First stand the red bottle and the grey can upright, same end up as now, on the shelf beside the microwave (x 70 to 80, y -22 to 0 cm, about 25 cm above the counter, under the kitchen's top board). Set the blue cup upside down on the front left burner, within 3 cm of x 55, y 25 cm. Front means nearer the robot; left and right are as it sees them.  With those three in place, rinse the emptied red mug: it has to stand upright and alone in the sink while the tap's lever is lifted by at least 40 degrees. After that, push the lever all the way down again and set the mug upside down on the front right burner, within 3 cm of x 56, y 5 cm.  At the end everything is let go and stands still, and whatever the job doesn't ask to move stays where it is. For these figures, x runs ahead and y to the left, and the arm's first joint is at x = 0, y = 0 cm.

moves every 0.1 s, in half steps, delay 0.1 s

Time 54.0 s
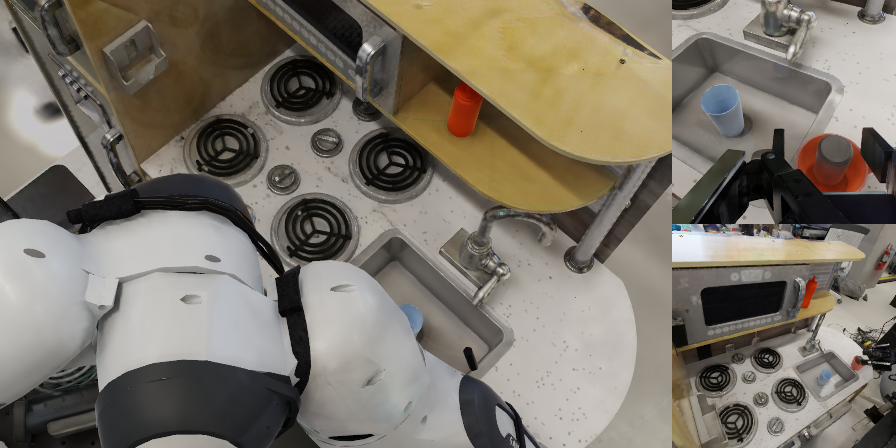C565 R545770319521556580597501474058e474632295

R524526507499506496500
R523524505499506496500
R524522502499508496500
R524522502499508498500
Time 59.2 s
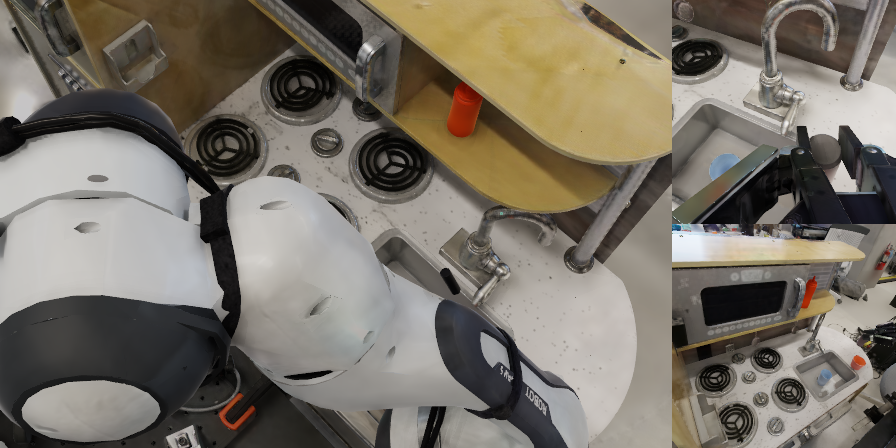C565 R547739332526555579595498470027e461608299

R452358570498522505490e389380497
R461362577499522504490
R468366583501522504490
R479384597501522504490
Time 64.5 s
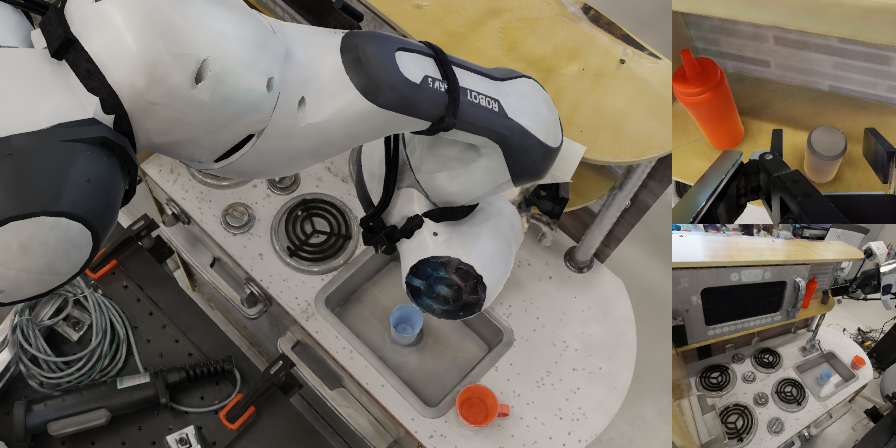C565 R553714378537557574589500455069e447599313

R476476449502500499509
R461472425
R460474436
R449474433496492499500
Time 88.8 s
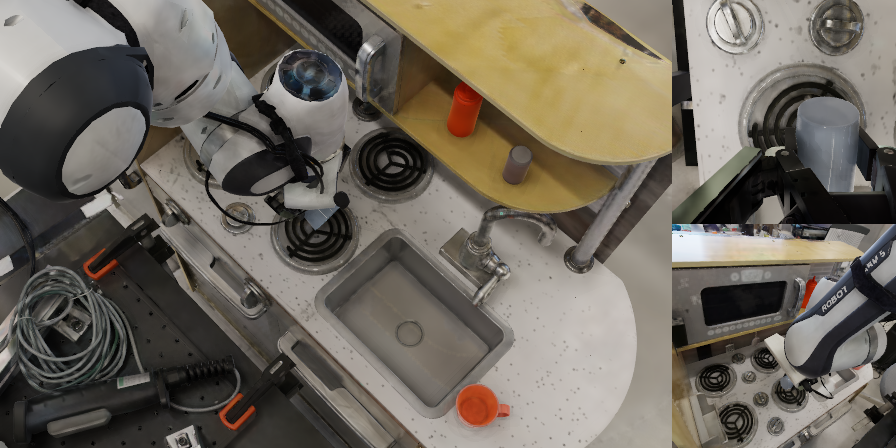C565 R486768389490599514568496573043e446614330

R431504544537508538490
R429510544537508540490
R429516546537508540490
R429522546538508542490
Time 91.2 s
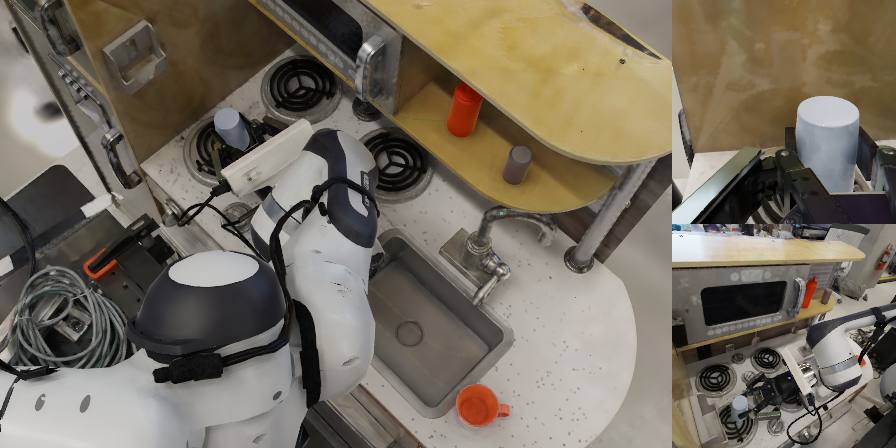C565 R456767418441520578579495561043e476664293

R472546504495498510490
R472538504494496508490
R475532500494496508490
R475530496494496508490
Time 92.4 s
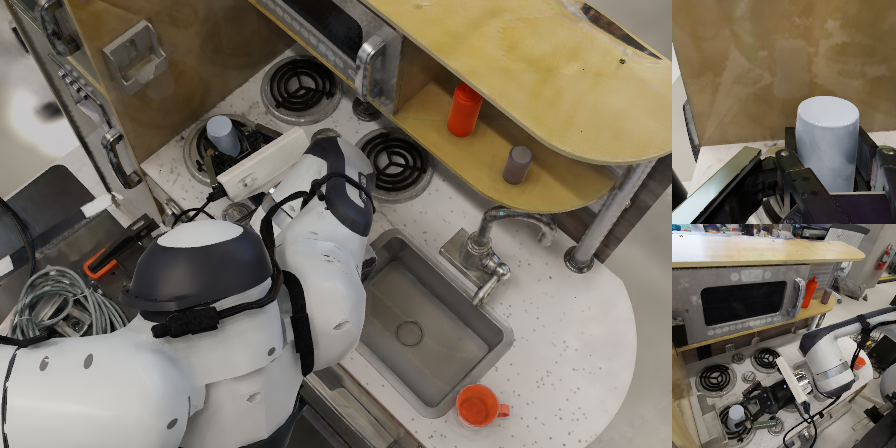C565 R453773419439520577578499562043e475665300

hold
hold
hold
hold
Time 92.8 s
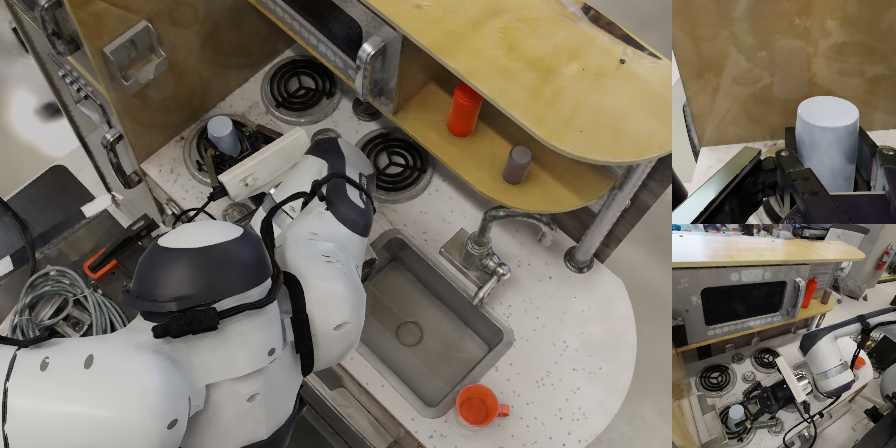C565 R453773419439519577578500562043e475666299

hold
hold
hold
R496498501
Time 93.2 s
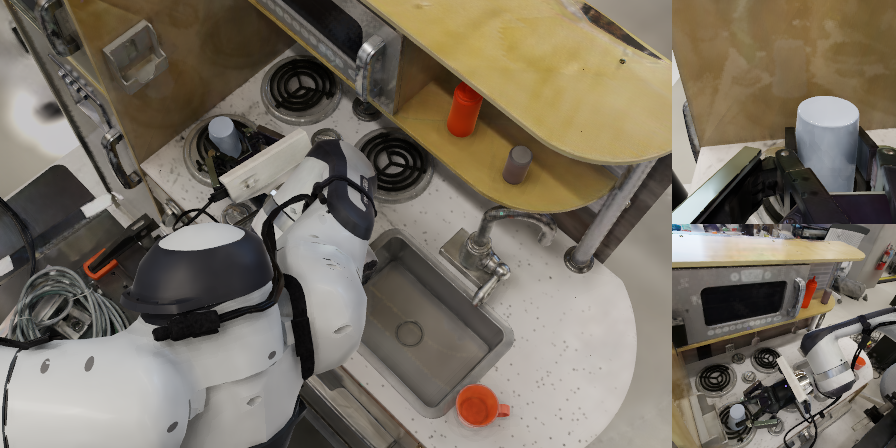C565 R453773418439519577579500562043e475666299

R496498501
R496498501499500498540
R498498501499500498540
R497500499499500498540
R499500498499500498536
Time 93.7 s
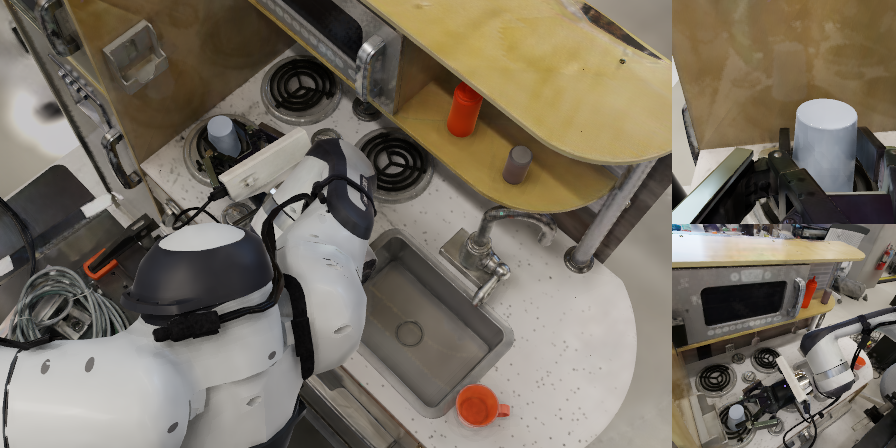C565 R453772419439518577579500562059e475666299

R499502496499500498528e497482516
R499502496499500498519e497480520
R521470469499498496511
R541436443498496494500
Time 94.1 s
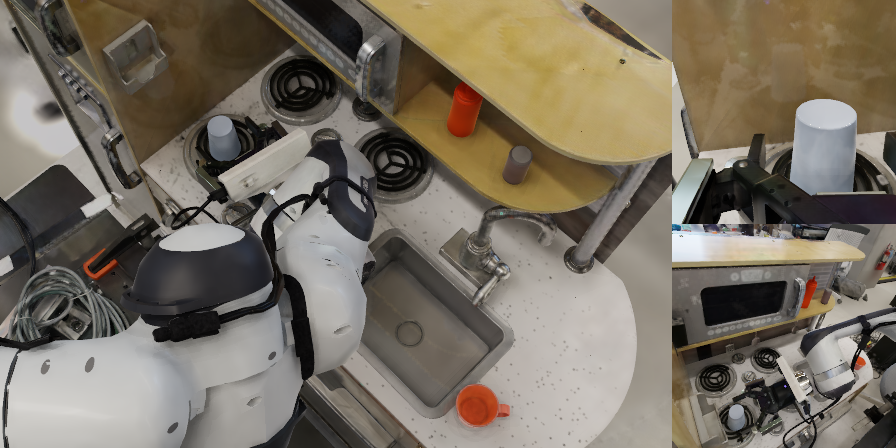C565 R453773418440518578579500561087e475664298

R559424426498492488500
R568422415497490484500
R556438419497490484500
R547458418495486479500
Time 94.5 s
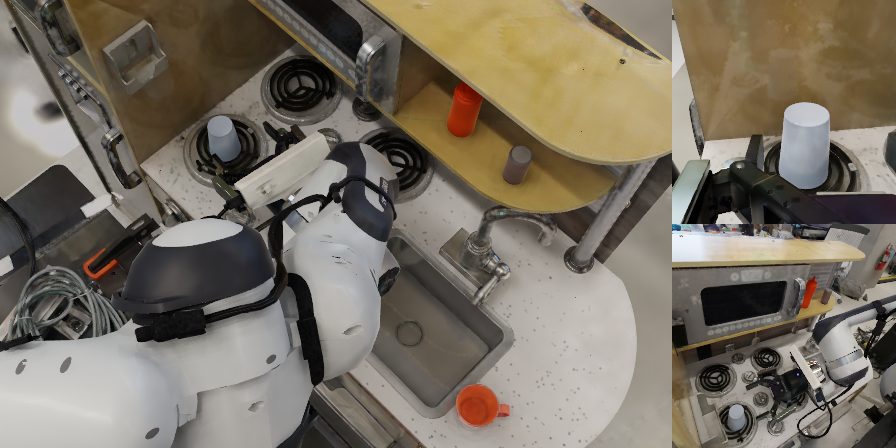C565 R464764410440523577578496562087e477654295

R541474418493480473500
R537482423494478472500
R542482421494478470500
R548480419495478468500
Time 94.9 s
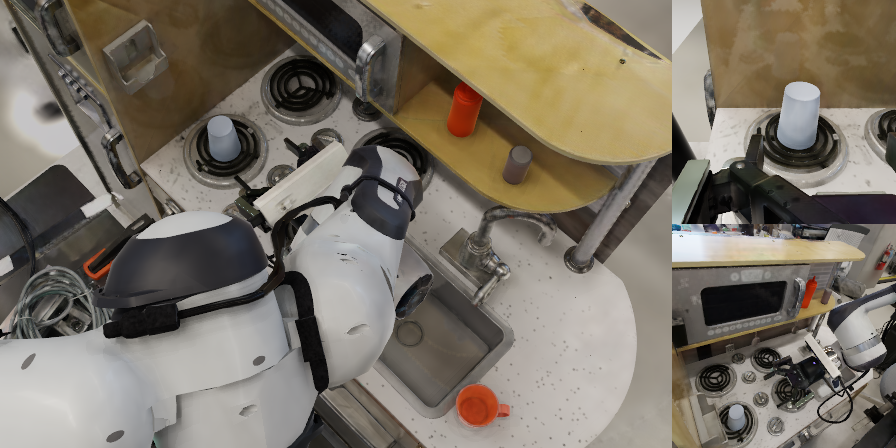C565 R471762400439533572573489567087e477644291

R551480416495476468500
R555480415494476466500e484422502
R557480414492476467500e482424504
R554480417492476467500
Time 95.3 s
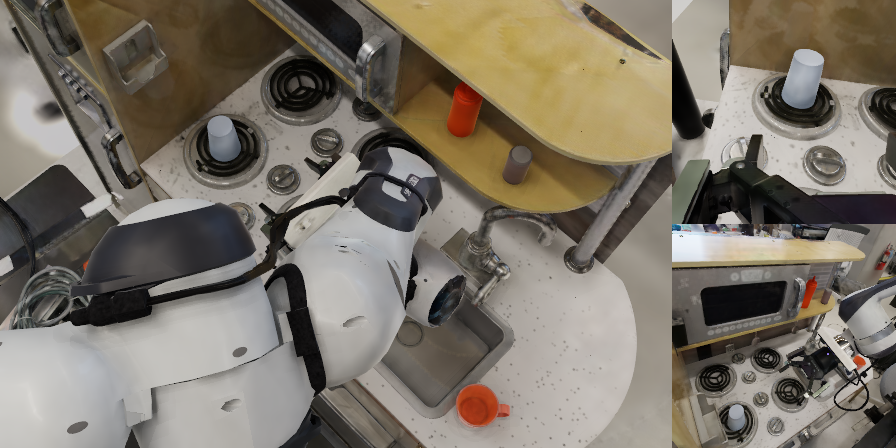C565 R481761388440545566565480573087e476636290

R552480418492476465500
R552480420492474465500
R551482423492476465500
R555484421492476465500
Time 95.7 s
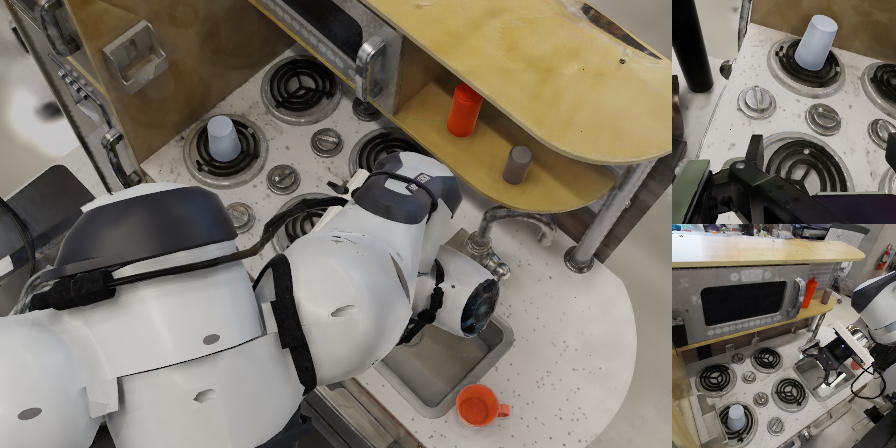C565 R490759377443556560555472579087e474628289

R557484421492476465500
R558486422492476465500
R560486424491476463500
R560488424491476463500
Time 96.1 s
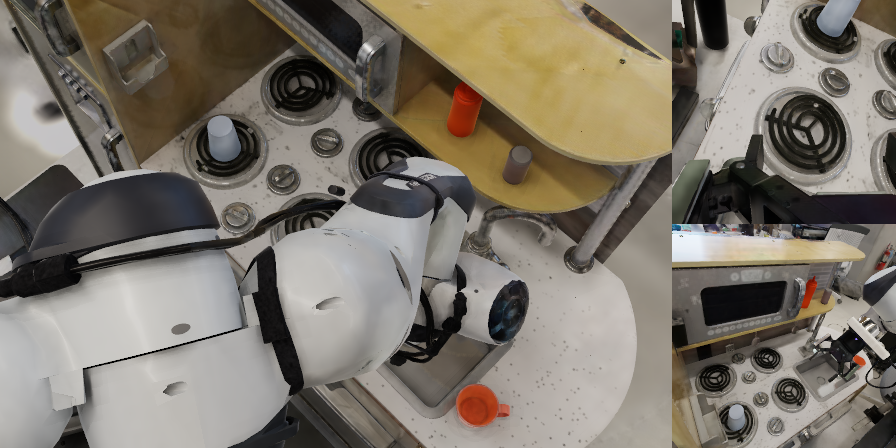C565 R499758366447567552542467584087e472622288

R558488429492476465500
R557490427490472465500
R561492426490470465500e480466516
R554494436491472469500
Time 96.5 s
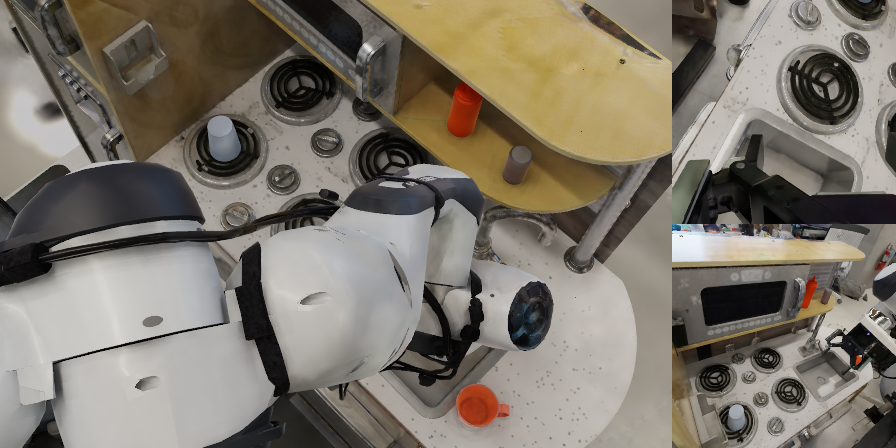C565 R508757355454577544528465589087e470618287

R557496438489470468500
R561498438488466466500
R552496450489470470500
R558498448487466470500
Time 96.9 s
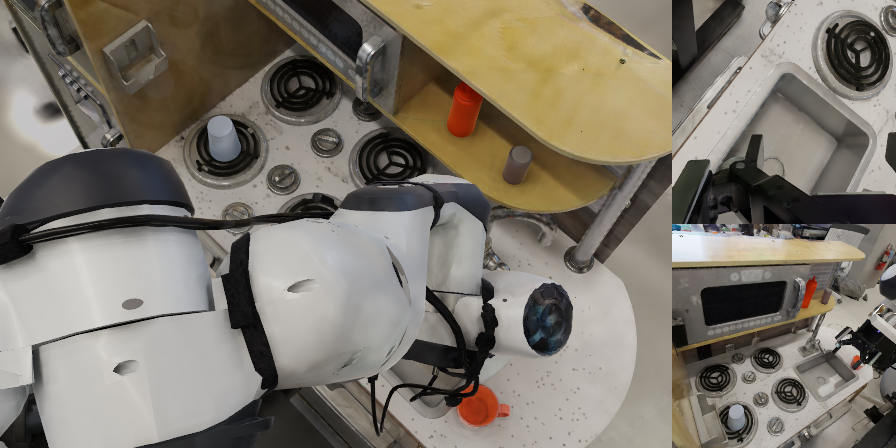C565 R516758345461585535512466593087e468615288

R563500444487462469500
R554500455489468474500
R561500455489466474500
R569502450487462470500
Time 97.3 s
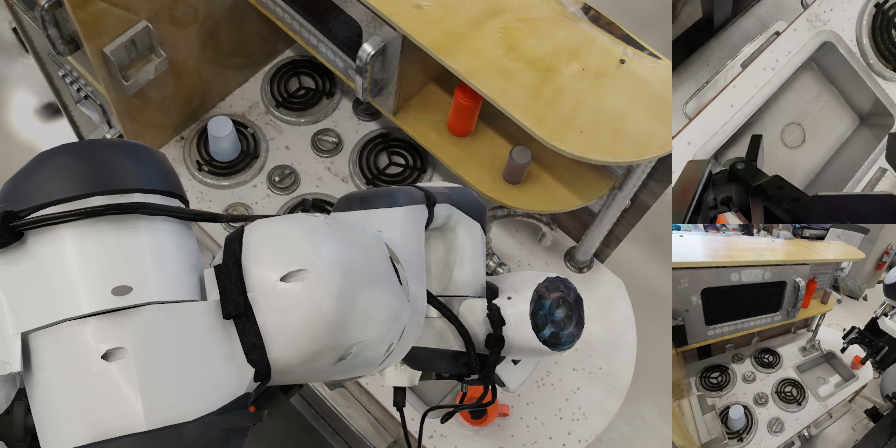C565 R523759337467591526495471596087e468614288

R559502462489468476500
R562504459489464474500
R569508455486460471500
R558506465488468477500
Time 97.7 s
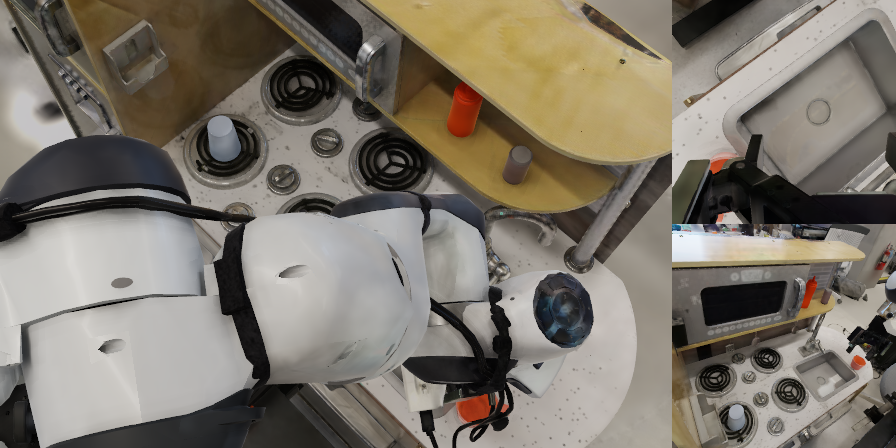C565 R530760329475596516477478595087e468614289

R559514464488466477500
R560520466489466476500
R557522469489468476500
R552528473490470478500
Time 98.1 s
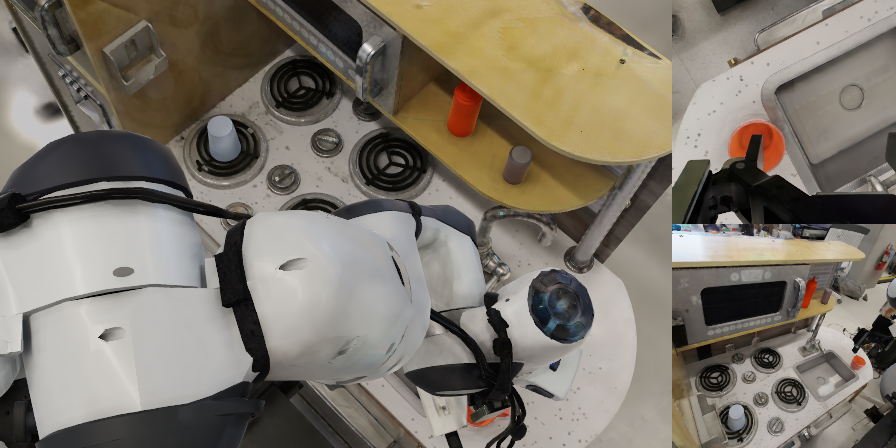C565 R537762322484598509462486592087e468615290

R546530480491472482500
R541530483492474484500
R538526489493478486500
R535522492493480487500
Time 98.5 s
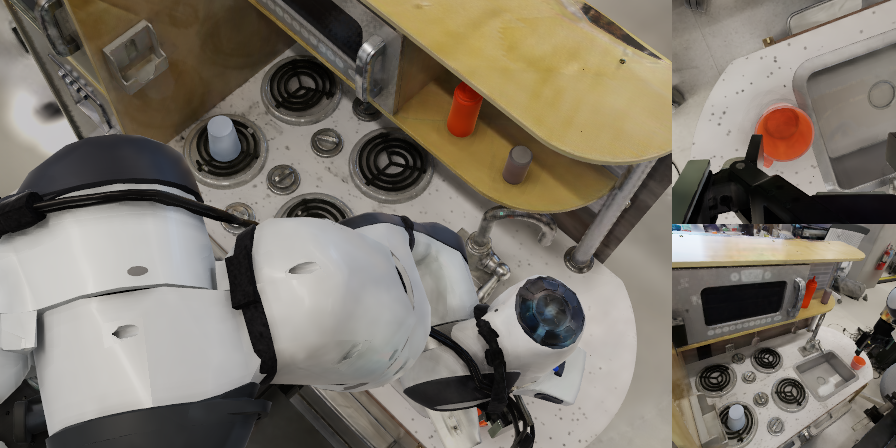C565 R540765318491599504453492588087e469617291

R535518496493482487500
R533518497494484489500
R533518497494484489500
R533518497494484489500
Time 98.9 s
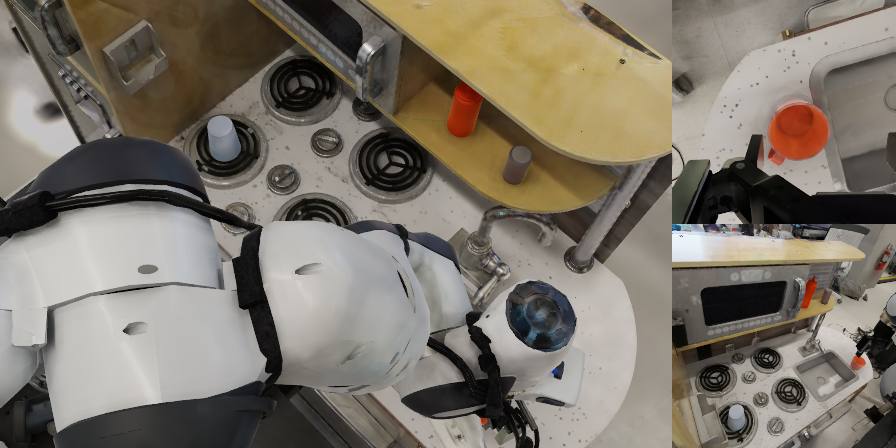C565 R542768316494600502449495586087e469618291

R534516499494484489500
R529514503495488493500
R525510506496490495500
R526506508498490494500
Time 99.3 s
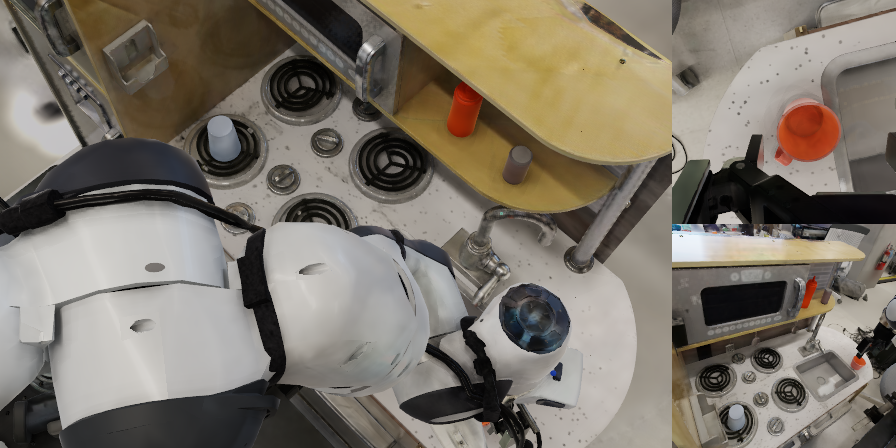C565 R543769315496600501446497584087e470619292

R526504508498492494500
R524504507498492494500
R519506506497494497500
R512506504
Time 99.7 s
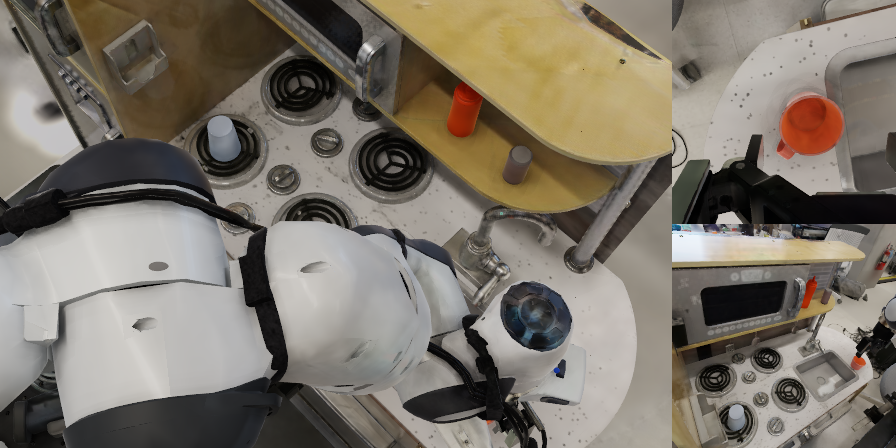C565 R545769315498600500444499583087e470620292

R508504504
hold
hold
R499498496
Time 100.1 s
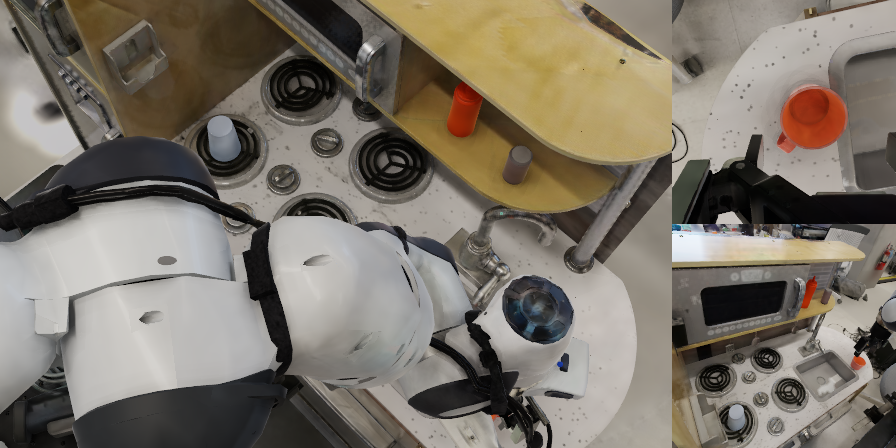C565 R547770316499600499443500582087e470622294

R497498497
R495498498
R496498499
R496498499
R496498499
R496498499
R496498499
R496498499
R498496501
R498496501
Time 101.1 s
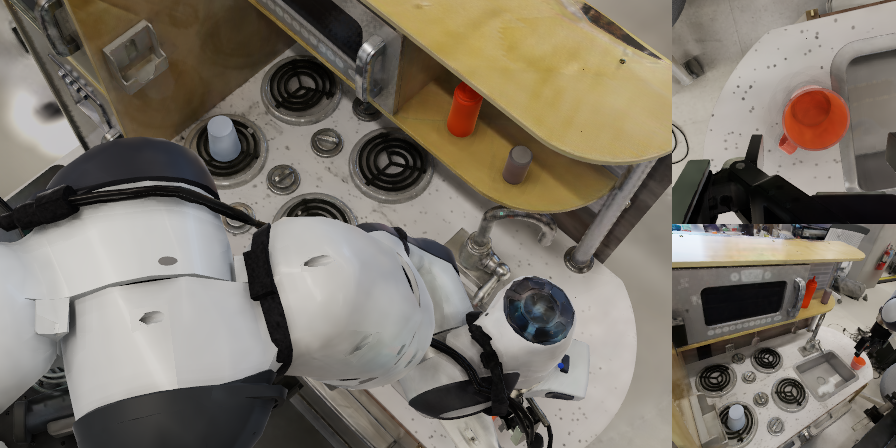C565 R546770316498600499443500582087e471622294

R498496501
R498496501
R498496501
R498496501
R498508501
R498522501
R497534499
R497546499
R500552500
R506552500
R513546502
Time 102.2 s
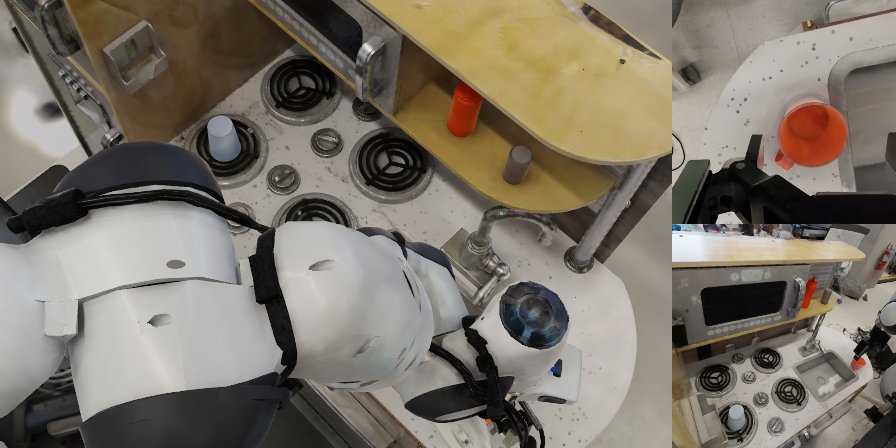C565 R544774315496600498443499582087e471624294

R518536502502500495500
R520534502502500493500
R520532502502500493500
R518534502502500493500
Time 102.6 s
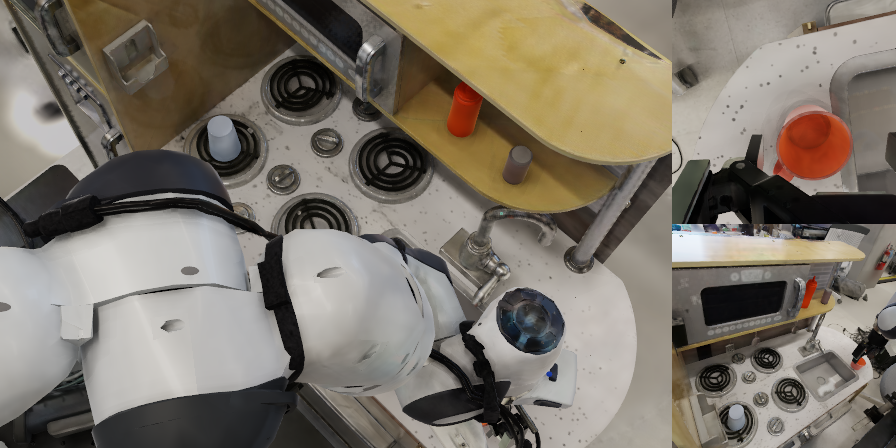C565 R544777315496600499443499582087e472626294

R518536502
R517534500
R517528500
R517522500
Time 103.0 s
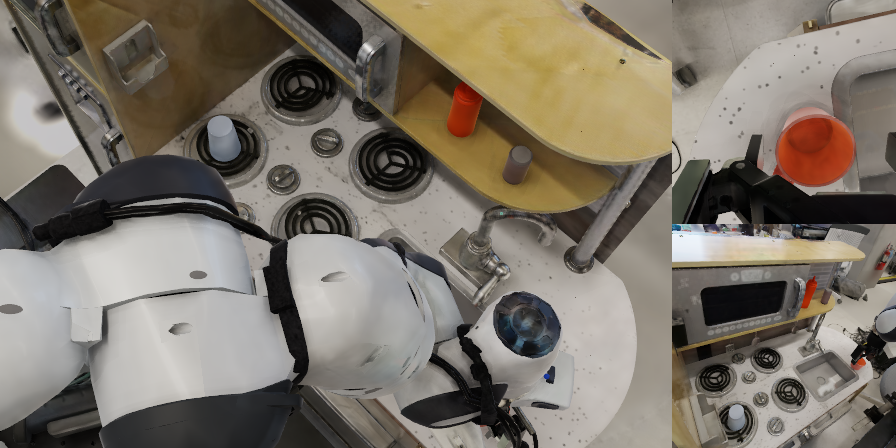C565 R544780315496600499443499582087e473628294

R517518500
R517516500
R517516500
R515516499
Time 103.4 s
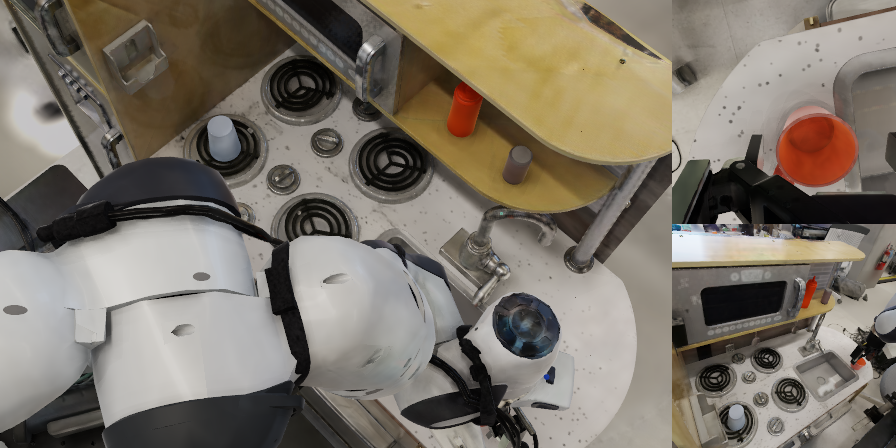C565 R545780315497600499443499582087e473629294

R510514499
R506508500
hold
hold
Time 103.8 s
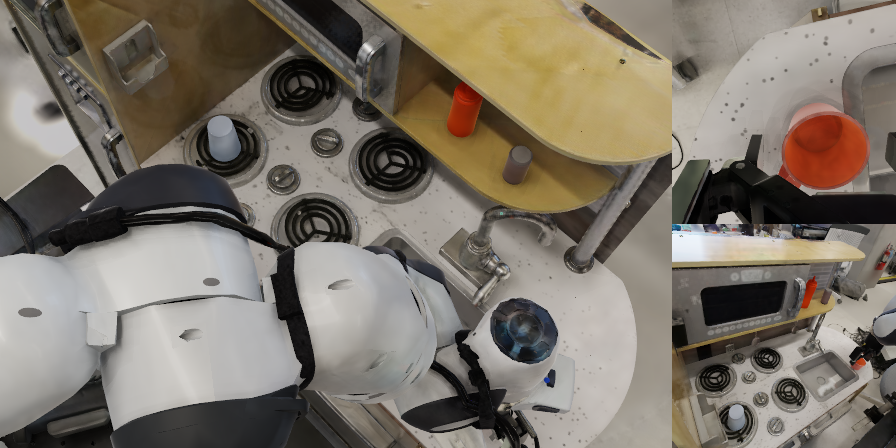C565 R546783315499600500443500582087e474631294

R500496500
R498496501
R496496499
R496496499
R496496499
R496496499
R496496499
R496496499
R496496499
R496496499
R496496499
R496496499
R496496499
R496498499
R496498499
R496498499
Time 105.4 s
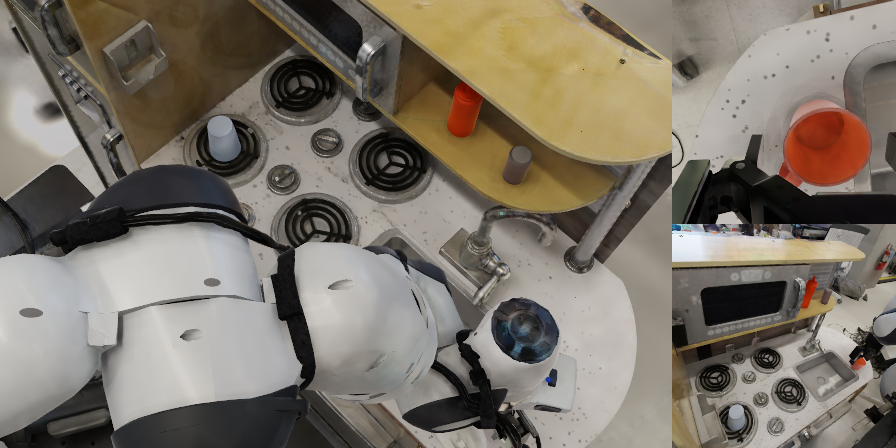C565 R546782315499600500443500582087e474631294

hold
hold
hold
hold
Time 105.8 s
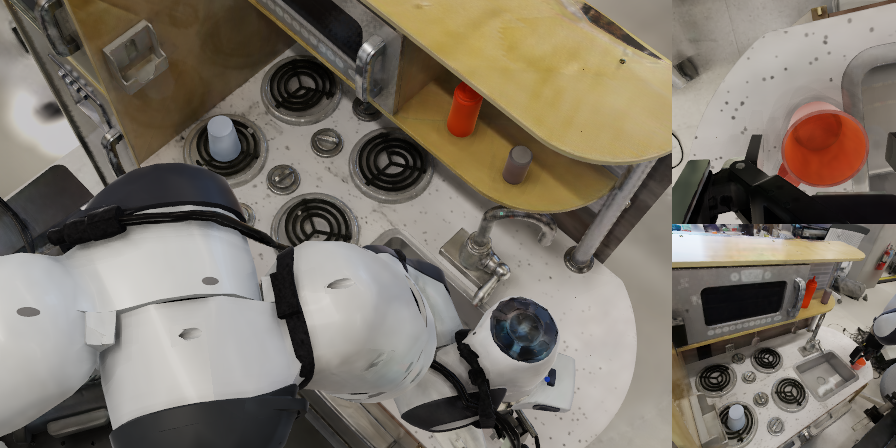C565 R546782315499600499443500582087e474631294

hold
R500502500500500500460
R500502500500500500460
R500502500500500500460
R502500499500500500460
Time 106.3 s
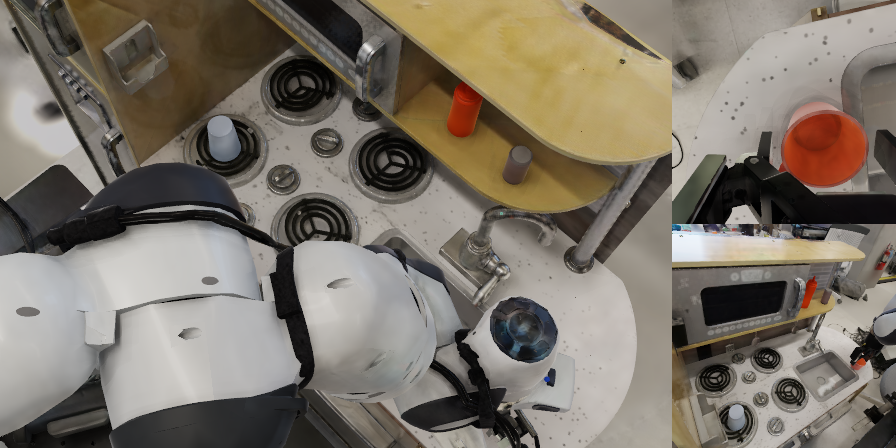C565 R546782315499600499443500582066e474631294

R502500499500500500460
R502500499500500500460
R500502500501500502460
R500502500501500502460
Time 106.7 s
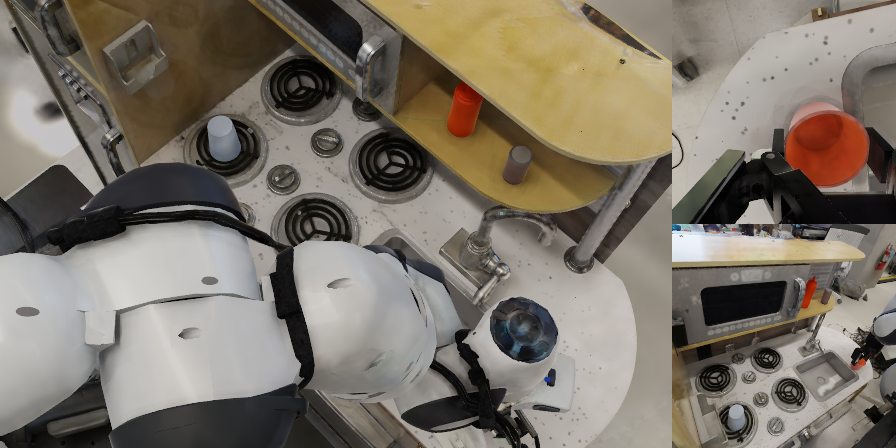C565 R546782315499600499443500582058e474631294

hold
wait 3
R499484498500508500490
R494468496500514500490
R489458498500528500490
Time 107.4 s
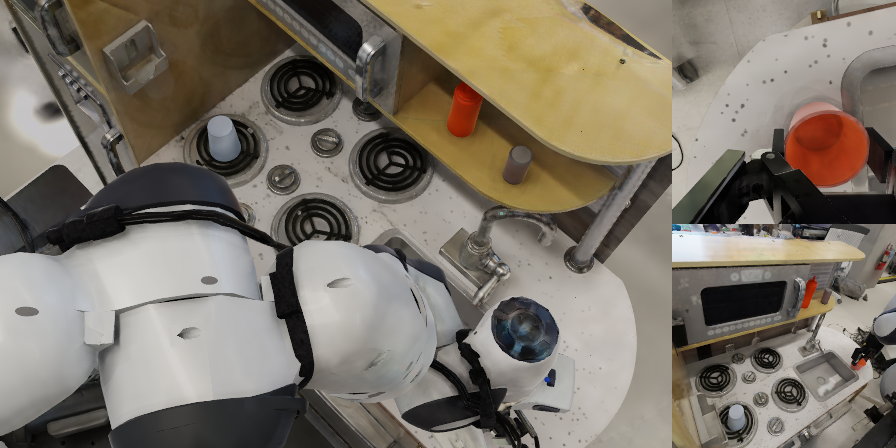C565 R546781315498600499444500583058e473629294

R481452500500540500490
R473456507500550500490
R467464514500556500490
R464474519500560500490
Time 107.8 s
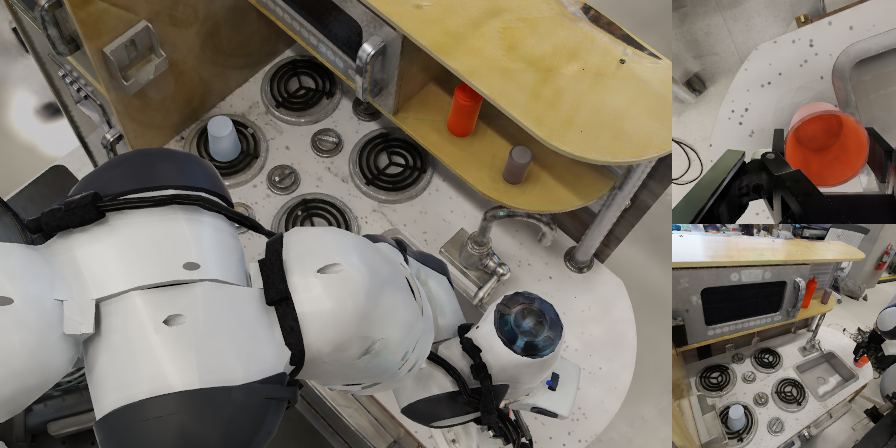C565 R544776315498600499462500592058e472626296

R464482519500560500490
R467486520500560500490
R471490519499562498490
R472490518501562497490
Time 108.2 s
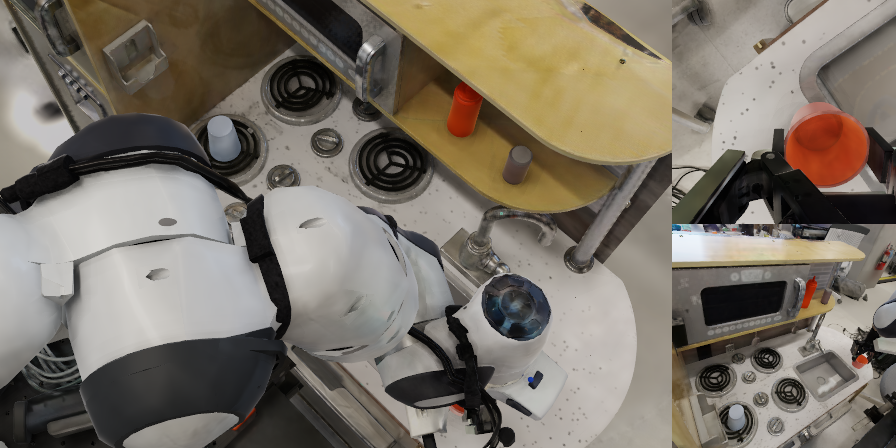C565 R540775319497600500489500599058e469623301

R474492518501562496490
R475492519501562496490
R477492519501562496490
R479492520501562496490
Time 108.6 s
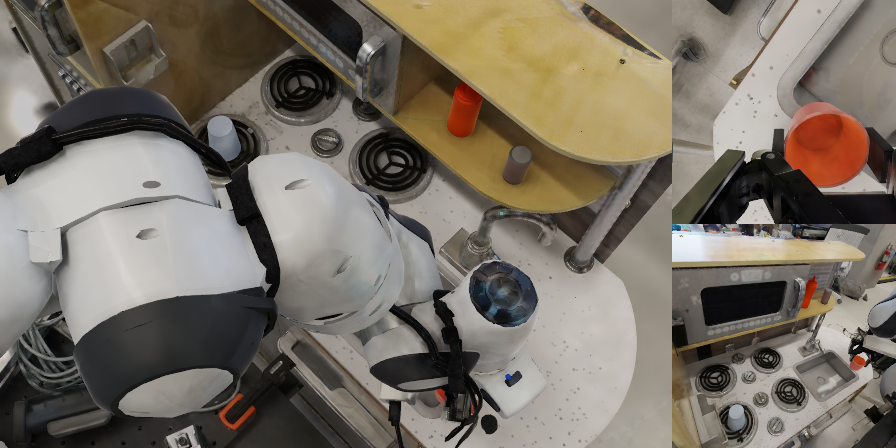C565 R536775322496600500518500598058e467622305

R481492519501560496490
R482492521499560496490
R482492521499562496490
R482494521499562496490
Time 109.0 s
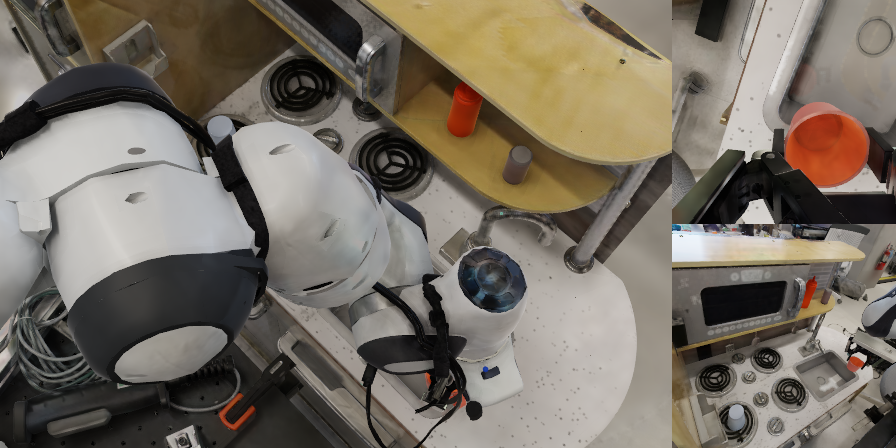C565 R534774326497600501545501589058e465621310

R483494523499562496490
R483496523499562496490
R483496523499562496490
R485498522499562498490
